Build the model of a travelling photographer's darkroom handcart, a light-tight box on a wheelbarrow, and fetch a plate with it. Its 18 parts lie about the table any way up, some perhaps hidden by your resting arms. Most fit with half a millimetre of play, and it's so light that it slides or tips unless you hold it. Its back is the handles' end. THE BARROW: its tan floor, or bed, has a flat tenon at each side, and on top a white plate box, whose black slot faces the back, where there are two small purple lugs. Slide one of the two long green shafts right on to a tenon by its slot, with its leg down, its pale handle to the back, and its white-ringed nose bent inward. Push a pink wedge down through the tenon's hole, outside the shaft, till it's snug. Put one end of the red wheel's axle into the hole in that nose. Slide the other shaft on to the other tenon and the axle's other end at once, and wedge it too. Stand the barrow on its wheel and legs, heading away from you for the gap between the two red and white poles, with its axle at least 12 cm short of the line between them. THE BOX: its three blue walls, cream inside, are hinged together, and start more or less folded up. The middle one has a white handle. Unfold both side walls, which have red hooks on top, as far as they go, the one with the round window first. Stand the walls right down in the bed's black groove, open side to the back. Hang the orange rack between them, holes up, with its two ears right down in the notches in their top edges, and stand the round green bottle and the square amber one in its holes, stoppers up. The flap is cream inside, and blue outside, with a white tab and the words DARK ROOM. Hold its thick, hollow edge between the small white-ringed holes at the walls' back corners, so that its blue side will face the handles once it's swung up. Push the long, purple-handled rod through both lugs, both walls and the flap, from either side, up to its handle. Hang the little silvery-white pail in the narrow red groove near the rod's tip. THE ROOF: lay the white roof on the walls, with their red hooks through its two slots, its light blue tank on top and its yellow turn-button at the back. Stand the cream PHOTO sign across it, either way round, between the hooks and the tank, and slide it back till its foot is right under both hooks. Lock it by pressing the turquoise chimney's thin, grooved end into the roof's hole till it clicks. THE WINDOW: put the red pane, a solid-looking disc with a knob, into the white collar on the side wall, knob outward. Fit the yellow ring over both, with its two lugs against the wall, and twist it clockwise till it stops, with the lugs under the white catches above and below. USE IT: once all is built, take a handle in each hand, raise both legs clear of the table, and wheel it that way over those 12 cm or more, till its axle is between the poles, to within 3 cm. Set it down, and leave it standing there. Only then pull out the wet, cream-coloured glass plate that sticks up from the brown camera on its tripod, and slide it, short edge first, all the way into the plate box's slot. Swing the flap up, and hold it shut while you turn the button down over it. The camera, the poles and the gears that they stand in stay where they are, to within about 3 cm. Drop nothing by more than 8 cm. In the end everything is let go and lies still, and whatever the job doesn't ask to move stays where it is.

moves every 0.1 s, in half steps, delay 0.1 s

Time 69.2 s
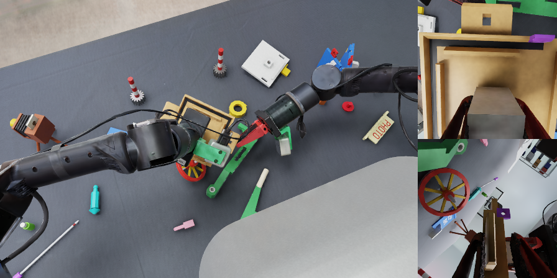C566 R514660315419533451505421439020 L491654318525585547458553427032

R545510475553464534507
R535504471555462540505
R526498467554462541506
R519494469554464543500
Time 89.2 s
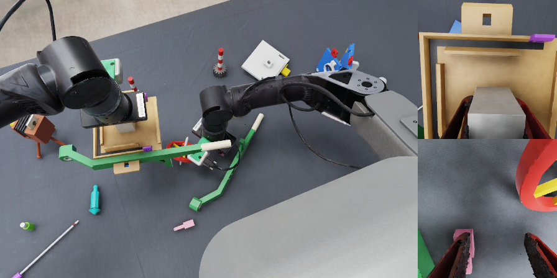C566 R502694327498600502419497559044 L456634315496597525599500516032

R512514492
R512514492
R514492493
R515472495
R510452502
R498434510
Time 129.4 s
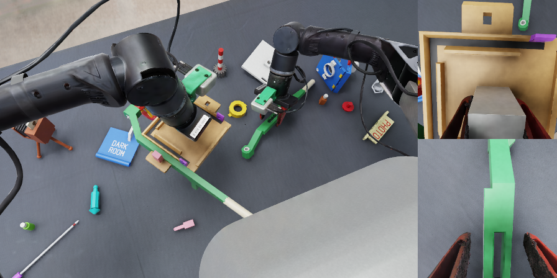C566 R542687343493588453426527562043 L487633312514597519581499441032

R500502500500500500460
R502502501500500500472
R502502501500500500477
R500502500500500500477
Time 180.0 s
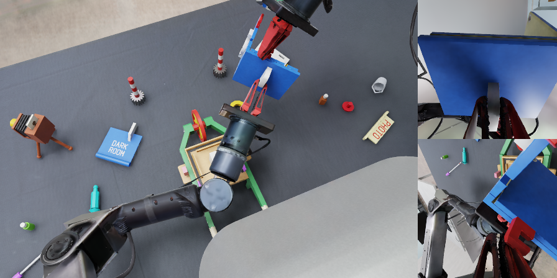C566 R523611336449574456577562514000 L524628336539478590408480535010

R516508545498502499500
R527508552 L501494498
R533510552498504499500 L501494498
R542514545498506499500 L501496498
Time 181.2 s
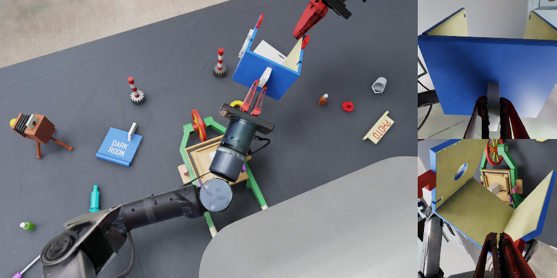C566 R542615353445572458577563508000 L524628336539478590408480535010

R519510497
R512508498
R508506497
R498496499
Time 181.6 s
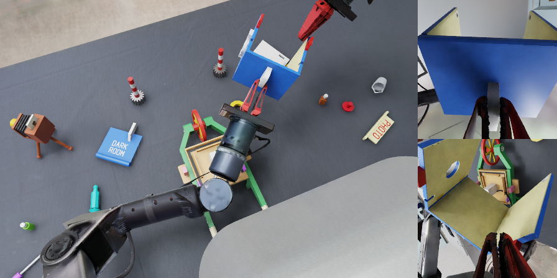C566 R545616353445573459577563508000 L524628336539478589408480535010

R493486501
R491484501
R489488500
R494492500
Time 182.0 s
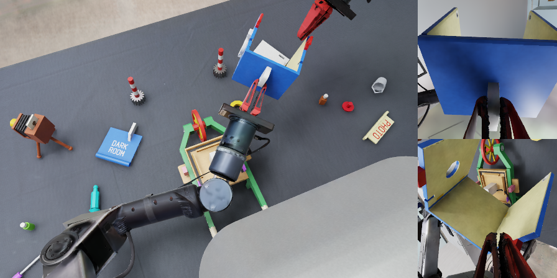C566 R544615353446573459578562508000 L524628336538478590408480534010

R498496499
hold
hold
hold
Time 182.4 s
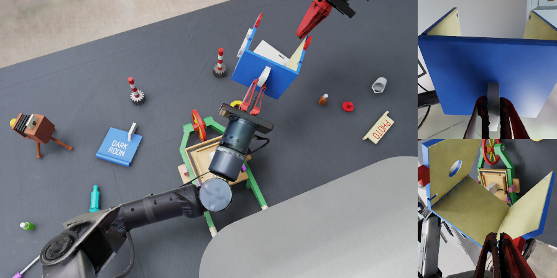C566 R544615353446573459578562509000 L524628336538478590408480534010

hold
R465480501494510504514 L527524476486506492491
R432460503488520508507 L551550454474510485491
R400450496488520513507 L569560435467512480491
R386450489488520513500 L576568429463514479491
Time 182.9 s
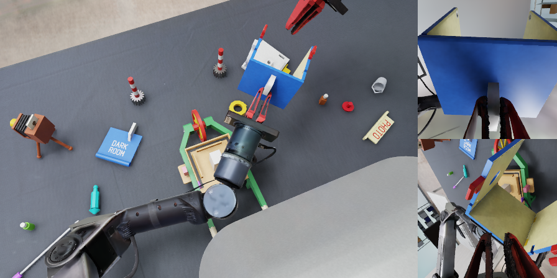C566 R536610353440569460576565497008 L529634331540486590409489539010

R378468477486520514510 L527534450482496497491
R377484468486518514507 L474498474501476518491
R378504460485516516510 L434468467511472526491
R379516453482514517507 L419456444512478524491
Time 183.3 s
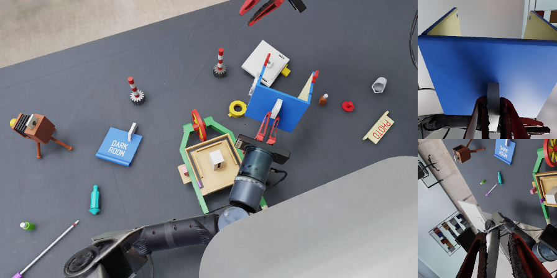C566 R512602351426558466567571478018 L530639323533496594406489533010

R384536451474516517506 L416470421503488510491
R387546450468520520500 L414494409494496500491
R399560457463522517500 L399520429495492507491
R407566463457522515500 L382540457500484517491
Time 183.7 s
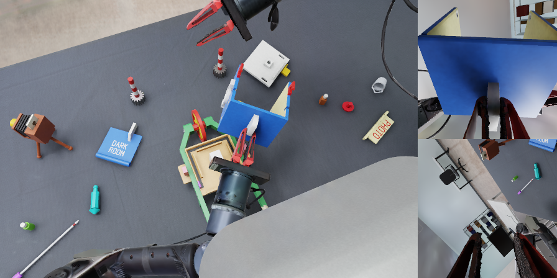C566 R489607343414541469551573455025 L515633309527496596405481525010

R432558475464518509500 L366550489507476535491
R454548479472514506500 L363546507513472548491
R478526489486508503500 L368534522519468559491
R494512493 L375522527525468566491
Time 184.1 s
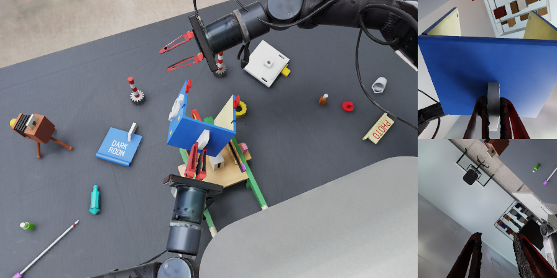C566 R476617339408528472540563434025 L490641307511495599411456507010

L392504532526468569491
L406488535527468571491
L429464538531468568491
L443452540531466567491
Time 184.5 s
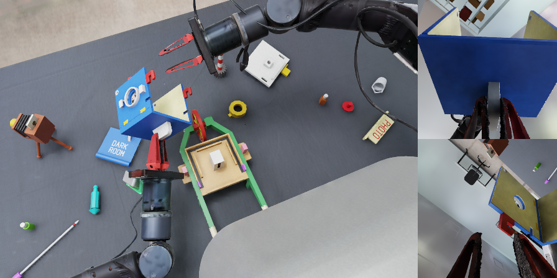C566 R476618339408528472539563433025 L469642314496478597444420480010

L466436540533464563491
L484424541535464562491
L502416538536466555491
L511412532534466550491
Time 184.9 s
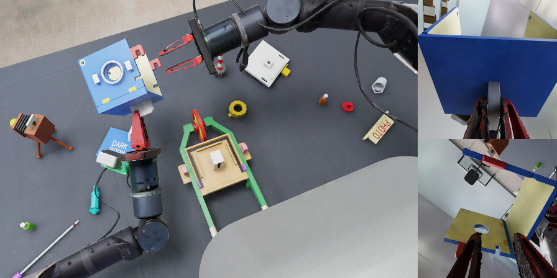C566 R476618339408528472539563433025 L462630321488453588494412453010

L515428521527474535491
L516444515521482523491
L510472508511490511491
L506488502506496502491
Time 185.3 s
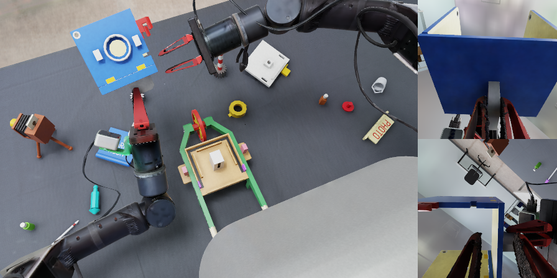C566 R476618339408528472539563433025 L464618325488437577523423441010

hold
hold
hold
hold
hold
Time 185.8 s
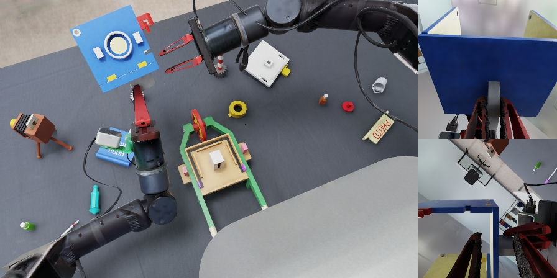C566 R476618339408528472539563433025 L464617326487436576524424440010

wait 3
R486504497
R473506493502500501500
R458508485
R455510484501500503500
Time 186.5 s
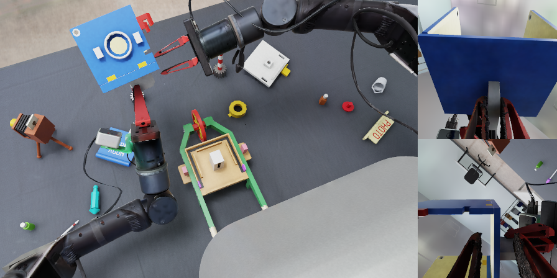C566 R473617337408527472539564434025 L464617325487436576524424440010

R460510486501500503495
R468514489500500500495
R476510495
R484506498
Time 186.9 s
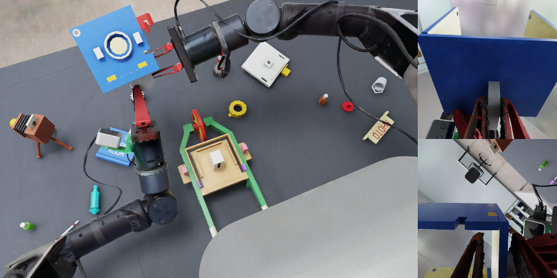C566 R466619335408526472538565434021 L464617325487436576524424440010

R492504499
R497504501
R499504502500500500479
R499504502500500500479
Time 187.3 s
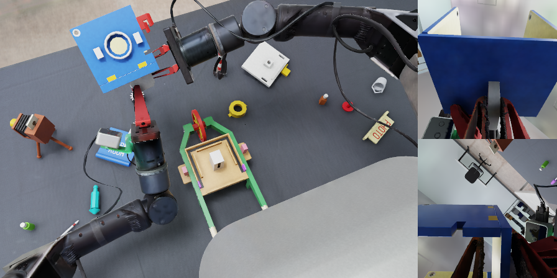C566 R465619334408527472539565434015 L464617325487436576524424440010

R499502504500502500492
R500500506500502500495
R500500504500502500495
R500500504500502500495
R500500504
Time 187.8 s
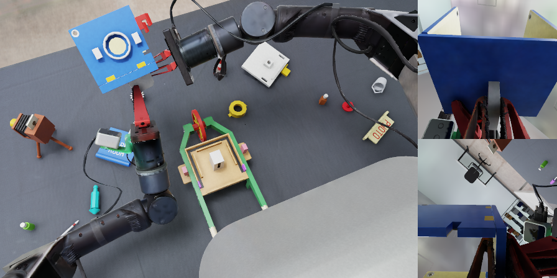C566 R465620334408527472539564434006 L464617325487436576524424440010

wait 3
L498500499500500500514
L498500499500500500514
L500500500500500500511
R500500494
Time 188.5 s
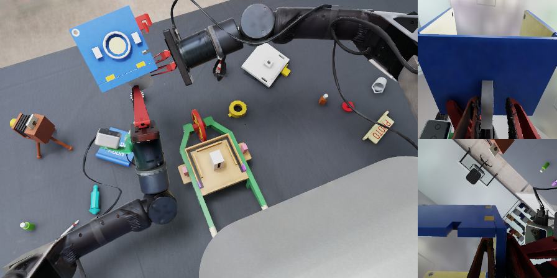C566 R464620335407526473537564433006 L464617325487436575525424440021

R500500494
R501500496
hold
L502514484
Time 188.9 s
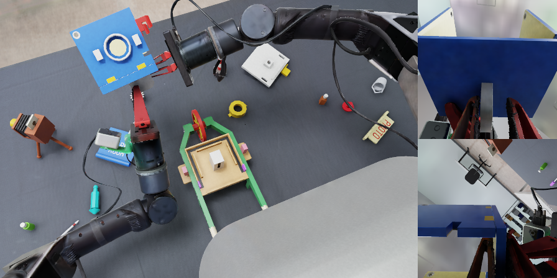C566 R465621334408527473538564434006 L464617325487436575525424440022

L505528467
L502540453
R498496506 L495550448497500501500
R500498504 L458552459493492506500
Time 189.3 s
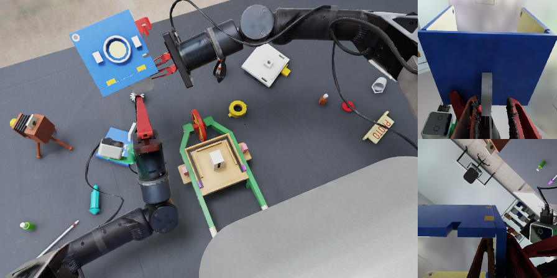C566 R465621334408527472539564434006 L465621320488435575525425439023

L427550473492486510500
R522468498524490494495 L423538482496486511500
R546438499549480492495 L436530487496488511500
R567410499567472490495 L466518493496494505500
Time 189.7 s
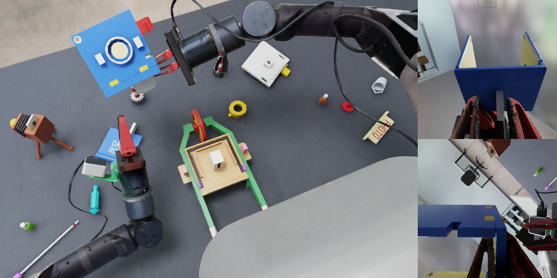C566 R467619334410532472543569442006 L454628315486437576534425443023

R577410497575466489495 L486510497
R580430489574460489495 L498506499
R576444483569458489495 L499506497
R572468477565452489495 L499506497
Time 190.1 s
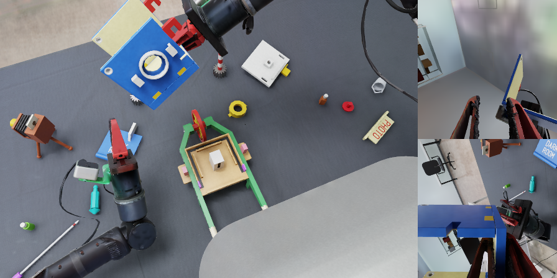C566 R480606333419551471556582489006 L451629314486437576536425445023

R566482475561448488495 L498506499
R557506476557446486495 L500504500
R551518475555442488495
R540544475549438485495
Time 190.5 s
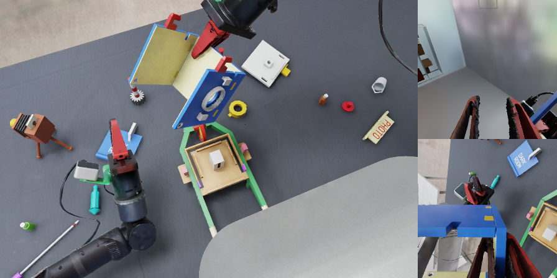C566 R493603329435571472555569547006 L451629314486437577536425445023

R531562478545436484495
R515584478543434485495
R505600478541432484495
R487620478538432485495
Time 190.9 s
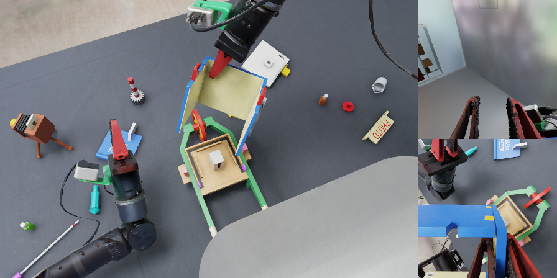C566 R501615327456587477523536590006 L451630314486437577536424445023

R476632473536432485495
R460638465533438487495
R454638460530444490495
R454622458521456496495
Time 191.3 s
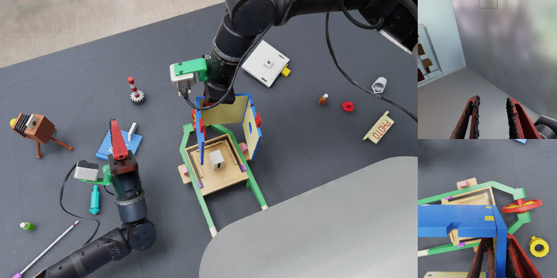C566 R496640325472595487483509598006 L451630314486437577536424445023

R459604462514466497495
R476568475507480499495
R489542480501492498495
R496518494
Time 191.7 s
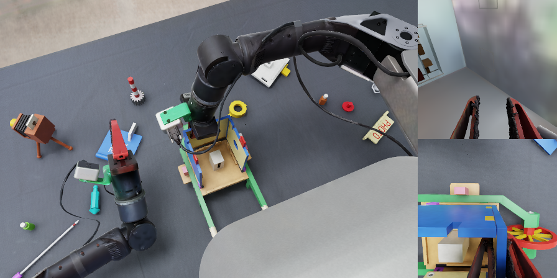C566 R489658319476596489463501593006 L451630314486437577536424445023

R500508500
R503504499
R503504499
R501504498
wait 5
R506502502
R509504504503500499495
R509506506
R509508510
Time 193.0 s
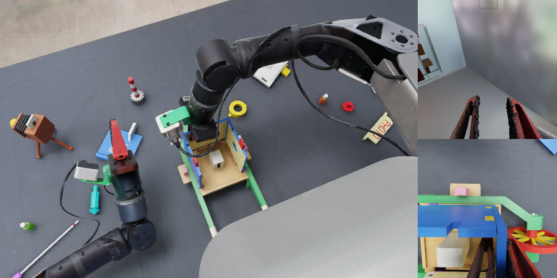C566 R489659318476596490463501593006 L451630314486437577536424445023

R506508511
R506508513
R506506513
R505506509
R507506509
R507506509
R507506509
R507506509
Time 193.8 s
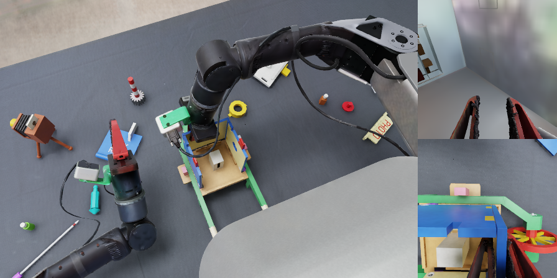C566 R489659318476596490462500593006 L451630314486437577536424445023

R505506509
R505506509
R506498511
R507490514
R506486511
R506484507
R499490493
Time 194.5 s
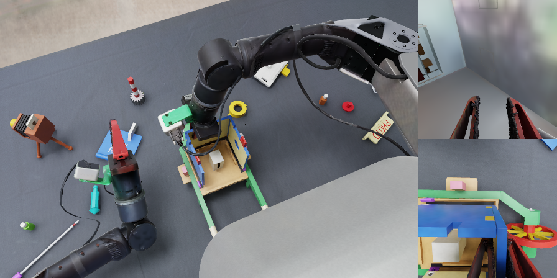C566 R490660320477597491462499592006 L451630314486437577536424445023

R497492492498500499495
R498494495
R496492494
R495496491
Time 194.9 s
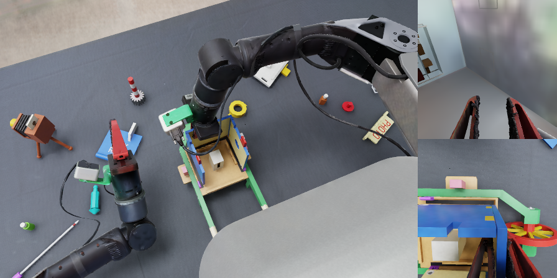C566 R490660320477597491462499593006 L451630314486437577536424445023

R495502491
R495506491
R494506493
R494502493
R495500491
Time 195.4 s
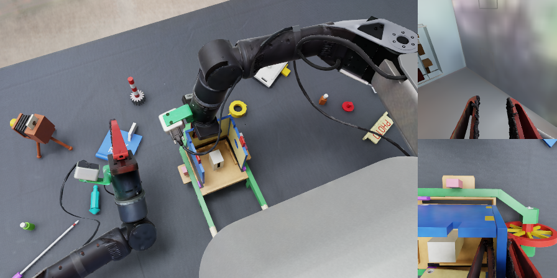C566 R490660321477597492462498593006 L451630314486437577536424445023

R495500491
R495500491
R495500491
R495500491
R495500491
R497500492
R497500492
R498500495
R498500495
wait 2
R499492497 L508462501502512486500
R498484495 L516422504502526468500
R496478494497502501495 L530392501503540454500
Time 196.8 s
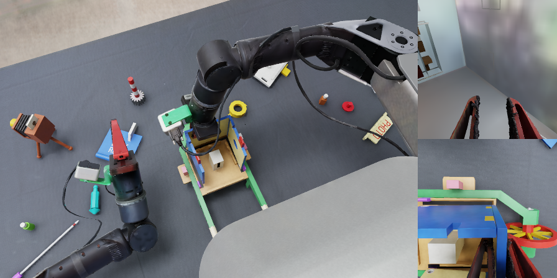C566 R490661320477597492463499593006 L452627314485439578526422444023

R498476499 L538380498502548447500
R498474506 L552394493498552445494
R497476507 L562406491496554445494
R500482506 L568420486491556447494
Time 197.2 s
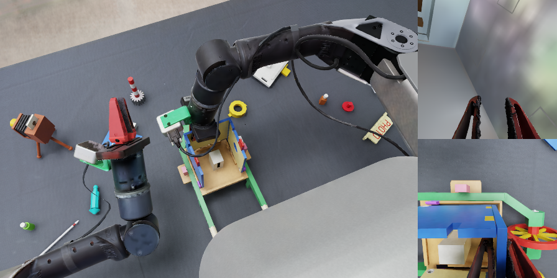C566 R490659319478597490463501593006 L461608314488446583474421445019

R500486506 L574426482488556450500
R500488506 L578438471482558454495
R500488506 L584446463478560459500
R500488506 L589460452474560464500
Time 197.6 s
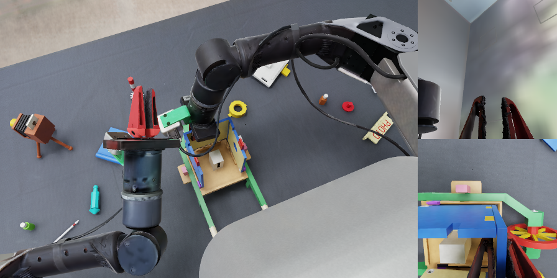C566 R490659319477597490463501593006 L476596310505459591429435474013

R500490506 L592470444470560468500
R500494504 L595496456461556467500
L594514469457552468500
L585546498452540463494
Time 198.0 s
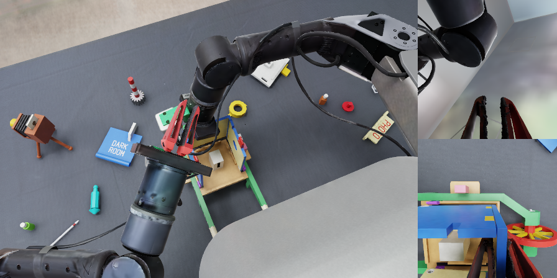C566 R489657319477597491463500593006 L493595302533478592412457522012

L574568519447528459494
L557586534442514457492
L544590535440504456500
L535590525438498456500
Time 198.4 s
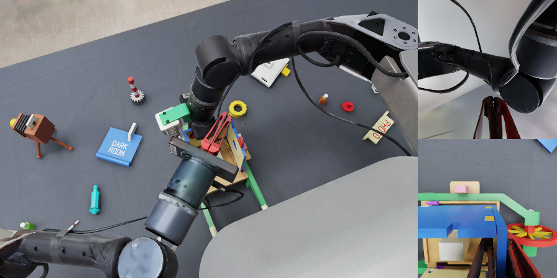C566 R489657319477597491463500593006 L506609305545501589411500545000

L529588518437494457500
L519582506438488462500
L512578498439484465500
L503568488444480469500
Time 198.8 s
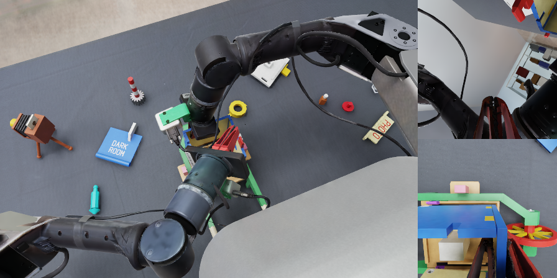C566 R489657319477597491463500593006 L510627308543528586416546527000

L494562483444478473500
L493542484459482484500
L490524494475486492500
L494510498489492496500
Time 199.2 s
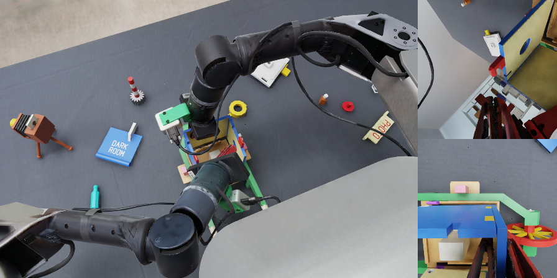C566 R489657319477597491463500593006 L509639305539549578424564497000

hold
hold
hold
hold
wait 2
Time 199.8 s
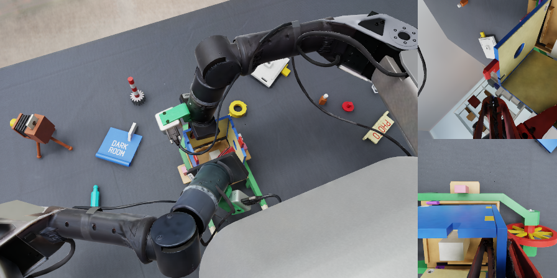C566 R489657319477597491463500593006 L508640304537552577425566491000

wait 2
L504512506
L510522513
L516530515
L518536514
